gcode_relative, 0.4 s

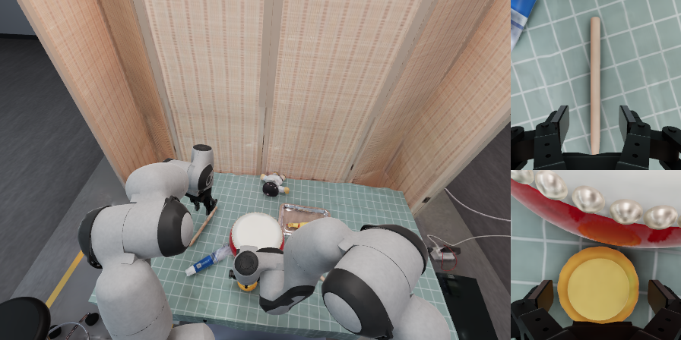R 298 63 37, 21 -1 -98, 0 -100 1, 85. L 552 286 124, -20 8 -98, 38 93 0, 46. Camera -51 50 1059, 68 1 -73, 5 -100 4

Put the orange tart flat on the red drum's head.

T1 G91 G1 X-0.2 Y0.4 Z-20.5
